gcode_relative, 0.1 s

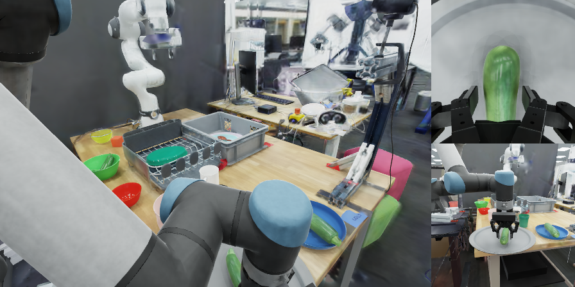R 452 -385 37, 5 16 -99, -96 27 0, 52. Camera 255 -545 506, 56 71 -42, 77 -64 -6

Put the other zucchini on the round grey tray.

G91 G1 X6.7 Y-0.5 Z19.8 A0.0 B0.0 C0.0 S58.0
